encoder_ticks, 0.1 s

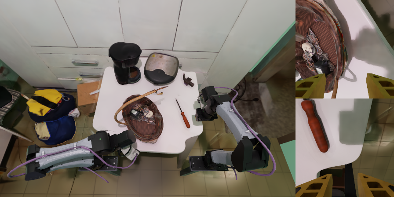R joints 9 77 58 -67 0 4, 226 -276 123, 7 1 -100, 7 -100 0, 25. L joints -73 50 40 -56 -14 65, 99 135 136, 36 -30 -88, -63 63 -47, 46. Camera -119 43 972, 49 -1 -87, 0 -100 1
2146,2927,2709,1286,2050,2099,25,1222,2615,2507,1405,1883,2788,46

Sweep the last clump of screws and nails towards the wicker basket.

done
